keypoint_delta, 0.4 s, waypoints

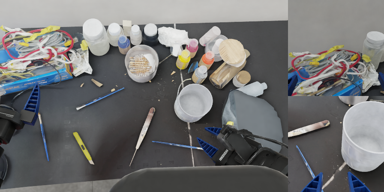R 163 787 79, -58 66 48, 66 3 75, 31. L -308 680 194, 23 25 94, 97 -1 -24, 102. Camera 885, 0 97 23, 100 0 0

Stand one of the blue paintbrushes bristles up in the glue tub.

R482526515516529431479525442
